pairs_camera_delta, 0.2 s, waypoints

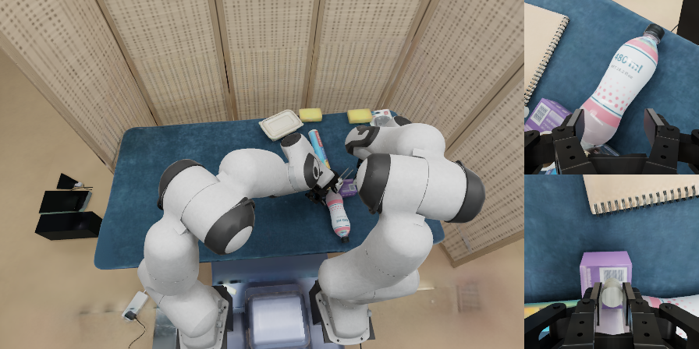R 392 15 1192, -16 54 82, 11 84 -53, 18. L 251 82 1120, 50 58 65, -71 70 -8, 54. Camera 1159, -3 -51 -86

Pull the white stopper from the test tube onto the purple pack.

R: position x=-7 y=+2 z=+15 rotation rx=+1.5 ry=-0.4 rz=+0.2 grip=-18 | L: position x=+0 y=+21 z=-11 rotation rx=+8.5 ry=-4.1 rz=+9.2
